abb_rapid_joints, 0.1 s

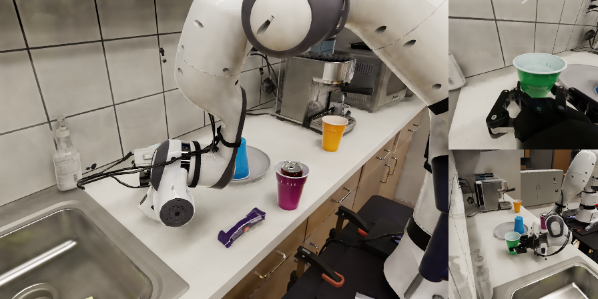R joints 35 50 -14 -109 -116 124 -17, 692 96 178, 84 -48 -25, -50 -87 -1, 72. Camera 5 545 654, 61 -65 -46, -73 -69 0
MoveAbsJ [35.2,50.2,-14.0,-109.0,-115.6,124.5,-17.0], vmax, fine, tool0;
g_MoveTo 72.2;

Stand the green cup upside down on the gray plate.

MoveAbsJ [35.3,50.6,-14.1,-108.6,-115.6,124.6,-17.2], vmax, fine, tool0;
g_MoveTo 72.7;
